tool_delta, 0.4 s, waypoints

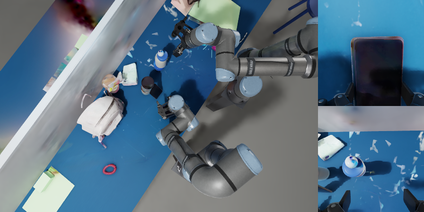R 103 1153 450, -28 94 20, 56 0 83, 88. L 87 1440 149, 1 100 0, -41 0 91, 78. Camera 1452, 0 99 11, 100 0 0

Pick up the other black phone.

R500500499500500500500 L500501482500500499487
